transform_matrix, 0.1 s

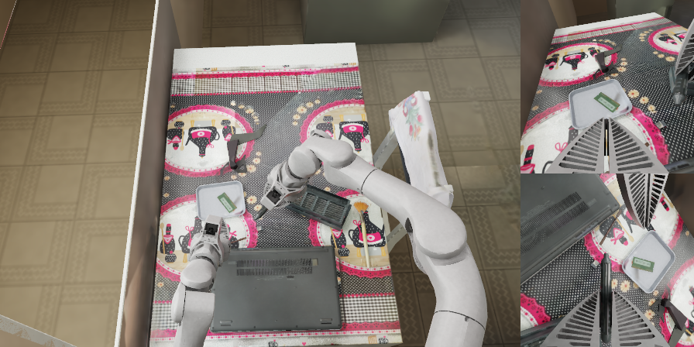R 604 -15 118, 10 27 -96, 63 72 27, 15. L 554 135 90, 74 -8 -67, -20 -97 -10, 2. Camera 36 6 1309, 49 1 -87, -2 -100 -2
right matrix: -0.767 0.633 0.104 0.604 0.634 0.724 0.271 -0.015 0.096 0.273 -0.957 0.118; gripper: 0.015
left matrix: 0.645 -0.199 0.738 0.554 -0.207 -0.975 -0.081 0.135 0.735 -0.100 -0.670 0.090; gripper: 0.002

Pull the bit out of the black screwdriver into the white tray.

right matrix: -0.643 0.756 0.121 0.610 0.758 0.606 0.242 -0.039 0.109 0.248 -0.963 0.114; gripper: 0.007
left matrix: 0.719 -0.196 0.667 0.605 -0.278 -0.960 0.018 0.158 0.637 -0.198 -0.745 0.086; gripper: 0.000
